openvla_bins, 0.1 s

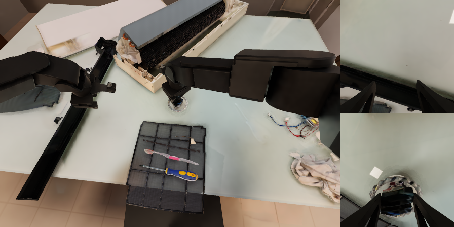R 24 -69 648, -2 48 88, 80 -52 30, 47. L -279 -52 567, -1 30 95, 5 95 -30, 60. Base. Camera 582, 0 -50 -87

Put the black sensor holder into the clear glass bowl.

128 128 128 128 128 128 106 128 128 128 128 128 128 153 128 128 128
